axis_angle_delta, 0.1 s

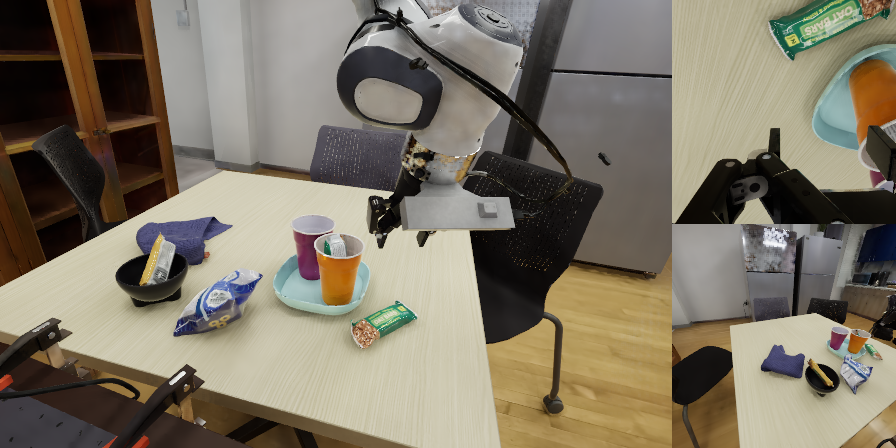R 543 -280 156, 37 21 -91, -48 88 1, 66. Camera 6 -339 436, 86 28 -43, 32 -95 4

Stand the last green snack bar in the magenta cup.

position: 0.5 -1.1 -1.8; rotation: -0.28 0.59 -0.76 13.8; gripper: 6.7
